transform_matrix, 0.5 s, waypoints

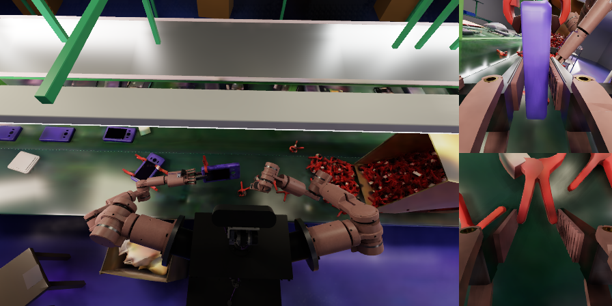R 302 -124 47, 28 -4 -96, -20 -98 -2, 41. L 329 176 165, 17 -99 0, -93 -16 32, 22. Camera -129 31 1253, 48 1 -88, 3 -100 0
right matrix: 0.940 -0.202 0.275 0.302 -0.200 -0.979 -0.036 -0.124 0.277 -0.021 -0.961 0.047; gripper: 0.041
left matrix: 0.312 -0.934 0.172 0.329 0.057 -0.162 -0.985 0.176 0.948 0.317 0.003 0.165; gripper: 0.022

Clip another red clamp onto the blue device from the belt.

right matrix: 0.768 -0.639 -0.025 0.327 -0.621 -0.755 0.211 -0.058 -0.154 -0.147 -0.977 0.175; gripper: 0.000
left matrix: 0.313 -0.934 0.172 0.329 0.057 -0.162 -0.985 0.176 0.948 0.318 0.003 0.165; gripper: 0.000
